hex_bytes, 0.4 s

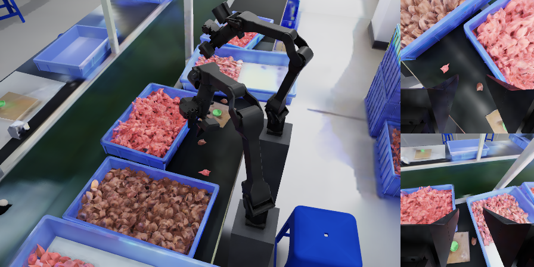R 14 700 1273, -61 69 39, 51 -4 86, 46. L -29 831 910, -28 95 -16, -54 -2 84, 52. Camera 968, -1 68 73, 100 1 0

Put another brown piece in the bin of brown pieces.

80080080080080080078B75487A8857F082886A5A8
